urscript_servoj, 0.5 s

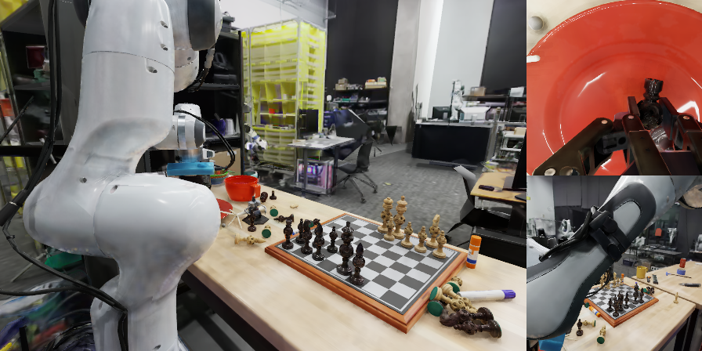R joints 38 13 16 -124 -4 138 -1, 330 457 44, -1 1 -100, -84 54 2, 26. Camera -99 -388 398, 64 72 -25, 75 -66 0
servoj([0.6571, 0.2226, 0.2870, -2.1638, -0.0723, 2.4061, -0.0197])
rq_move(179)

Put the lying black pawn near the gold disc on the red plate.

servoj([0.6720, 0.2764, 0.2763, -2.1469, -0.1209, 2.4386, 0.0067])
rq_move(255)
